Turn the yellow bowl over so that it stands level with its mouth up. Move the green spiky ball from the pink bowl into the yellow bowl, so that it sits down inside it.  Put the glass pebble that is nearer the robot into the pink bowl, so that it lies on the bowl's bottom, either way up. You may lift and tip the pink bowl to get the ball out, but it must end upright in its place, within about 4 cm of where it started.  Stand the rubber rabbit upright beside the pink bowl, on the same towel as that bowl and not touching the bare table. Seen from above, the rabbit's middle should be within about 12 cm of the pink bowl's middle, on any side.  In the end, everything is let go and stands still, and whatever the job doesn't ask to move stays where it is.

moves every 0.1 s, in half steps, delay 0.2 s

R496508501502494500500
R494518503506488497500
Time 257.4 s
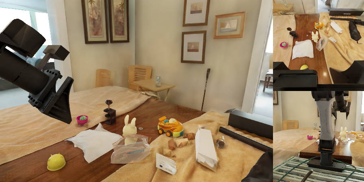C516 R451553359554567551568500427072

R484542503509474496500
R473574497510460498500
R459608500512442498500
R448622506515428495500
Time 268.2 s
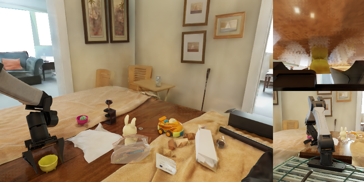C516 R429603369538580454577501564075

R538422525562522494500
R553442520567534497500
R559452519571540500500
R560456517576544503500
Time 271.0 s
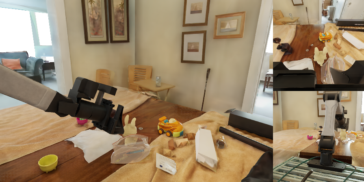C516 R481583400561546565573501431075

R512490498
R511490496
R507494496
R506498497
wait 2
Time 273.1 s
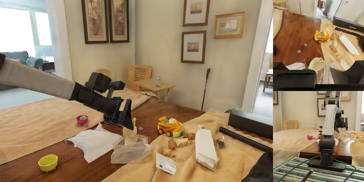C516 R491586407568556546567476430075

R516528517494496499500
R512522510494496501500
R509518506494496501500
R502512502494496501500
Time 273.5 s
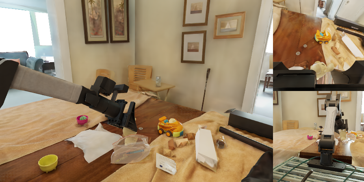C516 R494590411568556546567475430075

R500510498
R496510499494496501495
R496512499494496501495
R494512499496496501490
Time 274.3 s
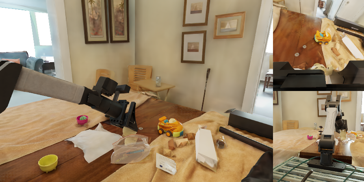C516 R496590412569556546568474431059

R495512497496498503490
R495512497496500501495
R497510496496500501495
R497510496496500501495
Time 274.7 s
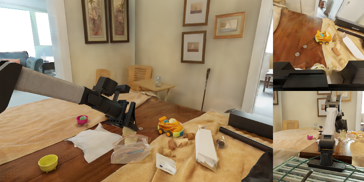C516 R496590412568556547568475431057

R497510496496500501505
R497510496
R497510496
R499508496
R499508496
R499508496
R499508496
R499508496
R499508496
R499508496
R499508496
R499506496
R499508496
R499506496
R500506498
R500506498
R500506498
R500506498
R500506498
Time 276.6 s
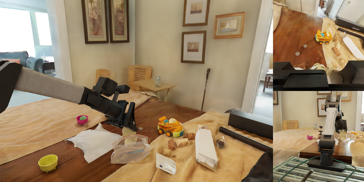C516 R495591412568557546569474432057

R500506498
R500506498
R500506498
R500506498
R500506498
R500504498500500502514
R500504498500500502512
R500504498500500502507
R506474509507498496500
R511464506509500494500
R511466506507500495500
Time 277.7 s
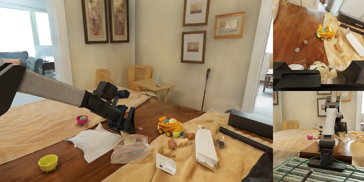C516 R494596411566561544569473433067

R509466506507500495500
R507470507510504498500
R508472509514506499500
R506476509517510503500
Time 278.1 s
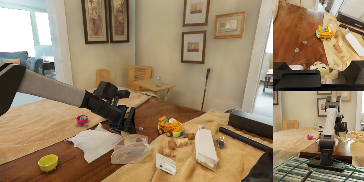C516 R494596411566560544569474433067

R504478509519512504500
R500482512520512506500
R499484515520510506500
R499484515518508507500
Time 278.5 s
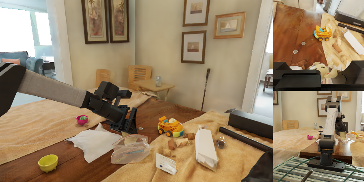C516 R496596410567560544566477429067

R497484515515506505500
R495486515513504504500
R495484515511502502500
R495486515511502502495
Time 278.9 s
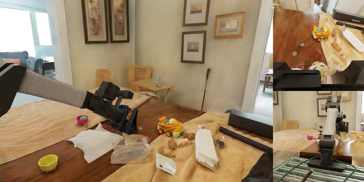C516 R496596410568559543564482425067

R495486515509500502495
R494486513508500500490
R494486513506498499490
R496488511504498499490
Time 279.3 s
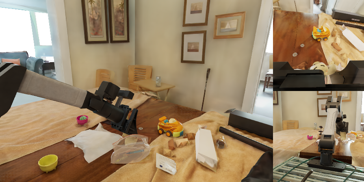C516 R496595410568559544562485423060

R496488509502496500490
R497488507502498500490
R499488504502498498490
R501488504502498498490
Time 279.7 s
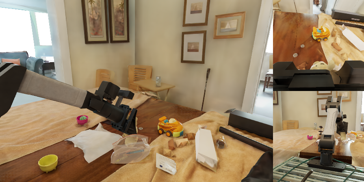C516 R496595411568559544562486423049

R500488502502498498495
R501488504502498498495
R500490502502500498495
R500490502502500498505
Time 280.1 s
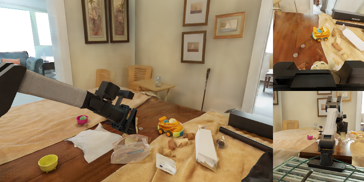C516 R496595411568559544562486423047

R500490502
R500492500
R500492500
R500492500
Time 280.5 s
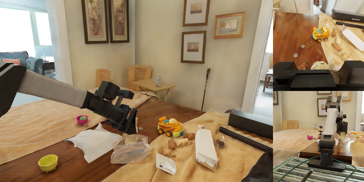C516 R496595411568558545562486423048

R500492500
R498492500
R498494500
hold
hold
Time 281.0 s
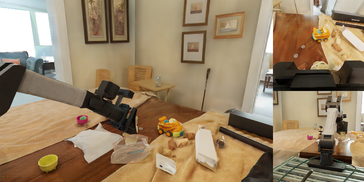C516 R496594411568558545562486423048

R498504500
R498506500
R498506500
R498506500
R500506500
R500506498
R500504498
R500506498
R500504498
R500504498
R500504498
R500504498
R500504498
R500504498
R500486498502500500500
R500466498504500497500
R500430498509500492500
R500394498514500487500
R496376501517500484500
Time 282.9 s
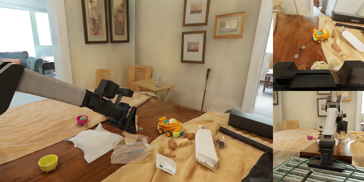C516 R496592411568557545562486423048

R491378504517498484500
R472408516514494489500
R456440525509490492500
R429472543504482497500
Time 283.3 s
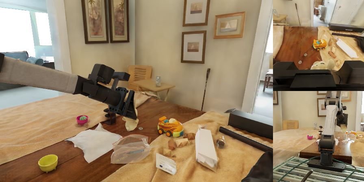C516 R496574412572547551562488422048

R411490554500478498500
R391498568500472498500
R379496577500468498500
R373494580500466498500
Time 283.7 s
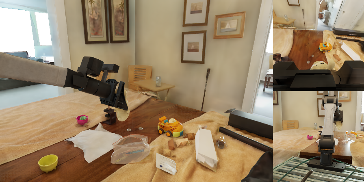C516 R484569419568544558568488428048

R373492580502466498500
R375492578502466498500
R374492576502466498500
R377494577502466500500
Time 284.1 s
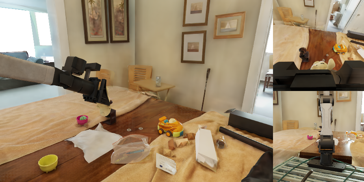C516 R462569433556544570581488443048

R377494581502468500500
R379494587502468498500
R380502593500468498500
R385522588496468499500
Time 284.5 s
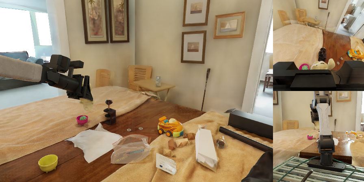C516 R440567445542543580591488459048

R394536584494470501500
R409538575494474501500
R418534569494476499500
R434542558494480499500
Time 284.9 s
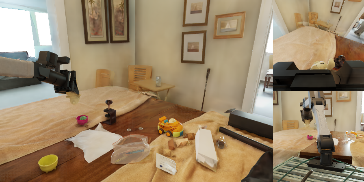C516 R420566458527543586596487476048

R447556549492484500500
R470576532488490500500
R484592523486494501500
R497598517484498501500
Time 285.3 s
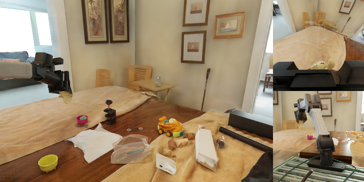C516 R408568465518545588598486487048

R501596514486500503500
R500584512488500502500
R500574512490500502500
R500560512492500502500
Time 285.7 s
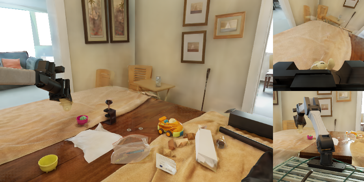C516 R407580467516551584598486489048

R500552512492500502500
R500540512
R500530510
R500528510
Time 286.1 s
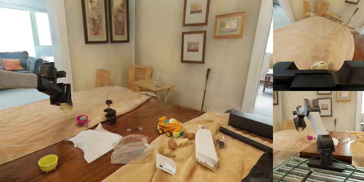C516 R407585467516554583598486490048

R500528510
R500528510
R500528510
R499528506
R498522502
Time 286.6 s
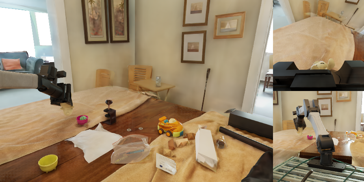C516 R407586467516554583599486490048

R498510500
hold
R500494502
R500494502
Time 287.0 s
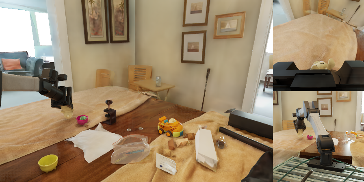C516 R407590468516556582599486490048

R500496500
hold
hold
R500506498
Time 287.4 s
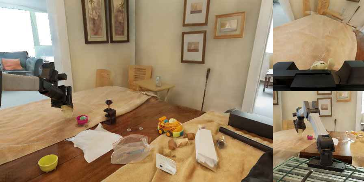C516 R407589468516555582599486490048

R500512498
R500516498
R499526494494500501500
R498534492492500502500
R498538490492500502500
R498540492492500502500
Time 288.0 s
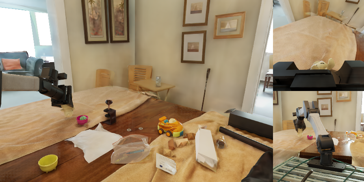C516 R407588469516554583599486490048

R498542492492500502500
R500546492490500500500
R500548492490500500500
R500546492492500500500
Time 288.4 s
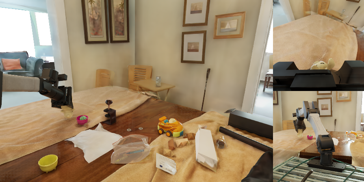C516 R407590468516555582599486490048

R500538492492500502500
R500534492494500501500
R500540492492500502500
R500544492492500500500
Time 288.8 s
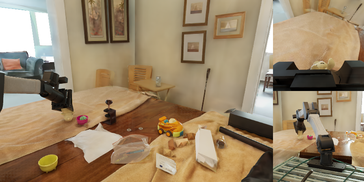C516 R407594468515557581599486491048

R500548490490500500500
R500554490490500500500
R500556490490502500500
R500500500500500500500
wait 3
R500502500500500500527
R500502500500500500527
R500502500500500500518
hold
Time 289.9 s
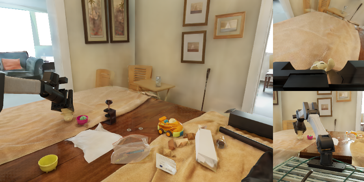C516 R407594468515557581599486491066

hold
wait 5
R497496482
R495488466
R489478435
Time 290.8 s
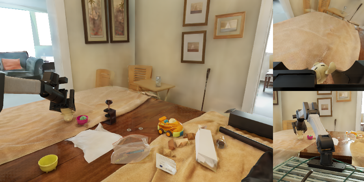C516 R407594469515556581599486491075

R487440425
R490406429508500500500
R494394436512502500500
R514412448509506504495
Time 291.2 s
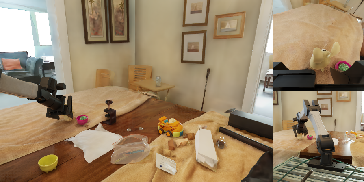C516 R406599458515561578599486492075

R532440455502512508495
R560466464497518515490
R587478467494524520490
R599478476498526519490
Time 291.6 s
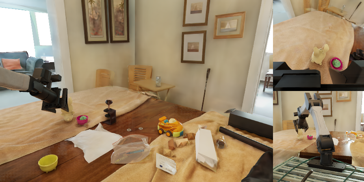C516 R406589452515559579599489490066

R592470492503524516490
R565486499505516513490
R545510499500510510491
R530528496498506509494
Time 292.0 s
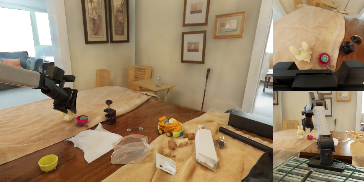C516 R421587448520563575597496478043

R526528495495504507493
R520514496499504504505
R516504497
R514500497
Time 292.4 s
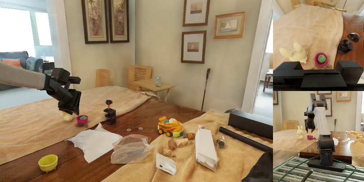C516 R424590448519565574597500476034

R514500497
R514500497
R514500497
R512500498
R510500498
R504500499
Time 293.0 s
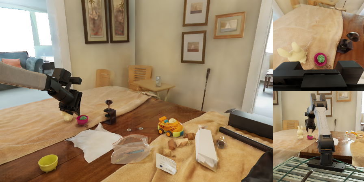C516 R425590448519565574597500475034

hold
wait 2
R505504517
R510508533
R516512548502500500500
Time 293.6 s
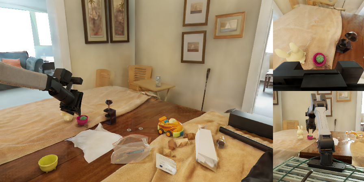C516 R426590448520564574597501474034

R517516554
R515524544
R512528532
R507532513496500501500
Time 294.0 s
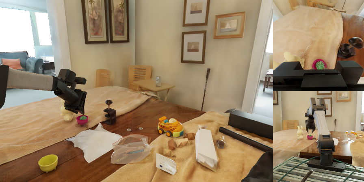C516 R428592456520563575597501474034

R505530503494500501500
R502528498494500501500
R502528498494500501500
R502526498
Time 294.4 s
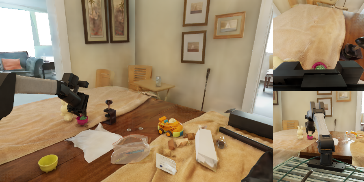C516 R429597459520564574597501474034

R501528496494500501500
R501524496
R501520496
R501520496
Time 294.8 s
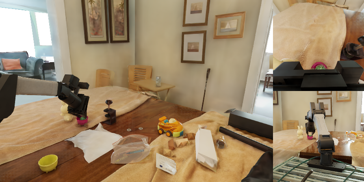C516 R429599459520565573597501474034

R499518496
R497516496
R497514496
R497512496
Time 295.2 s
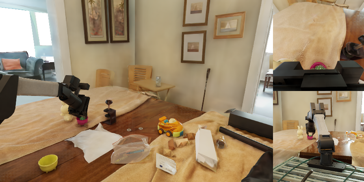C516 R430600459520565573596501473034

R497510496
R497508496
R497508496
R497506496
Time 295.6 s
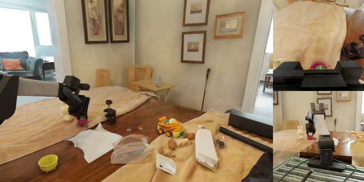C516 R430600459520566573596501473034

R497506496
R498506498
R497506496
R498506498
R498506498
R498506498
R500506498
R500506498
R500504498
R500504498
R500504498
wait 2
R500502498498500500495
R500502498498500500495
R500502500500500500495
R500500500500500500495
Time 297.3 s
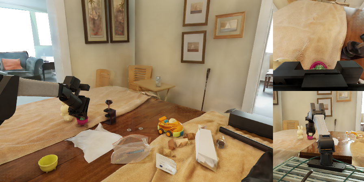C516 R430601458519567572596501473031

R500500500500500500495
R500500500500500500495
R500500500500500500495
R500500500500500500495
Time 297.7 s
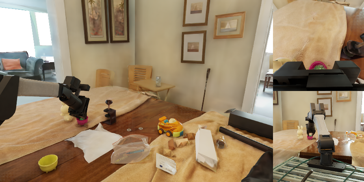C516 R430601458519567572596501473027

R500500500500500500509
hold
hold
hold
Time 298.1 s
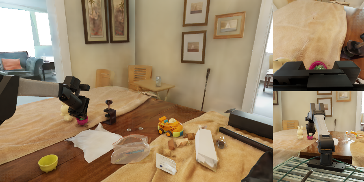C516 R430601458519567572596501473027

hold
R500480502504500499500
R500460502508500498500
R501424504514500497500
R501388504519500494500
R501358504523500493500
R501332504529500492500
R502326489527502493500
R501332473524502495500
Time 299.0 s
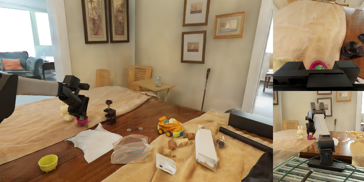C516 R430599458520566572596501473027

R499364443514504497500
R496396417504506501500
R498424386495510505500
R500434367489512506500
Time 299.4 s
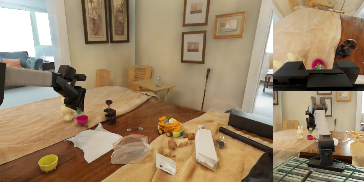C516 R428587452520565574596501473027

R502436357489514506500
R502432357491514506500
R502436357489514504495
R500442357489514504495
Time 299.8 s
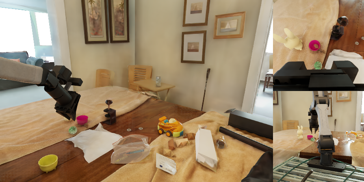C516 R426588428518578560595502469024

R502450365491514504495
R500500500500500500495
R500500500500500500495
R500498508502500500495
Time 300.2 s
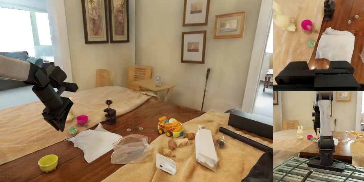C516 R425588404517587546593502463015

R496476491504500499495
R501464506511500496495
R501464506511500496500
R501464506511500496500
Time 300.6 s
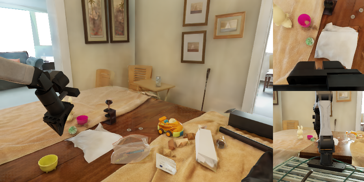C516 R425593404515589542593502463000

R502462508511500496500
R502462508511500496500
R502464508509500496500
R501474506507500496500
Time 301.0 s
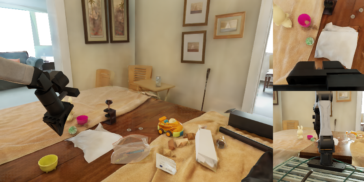C516 R425592404516589543593502463000

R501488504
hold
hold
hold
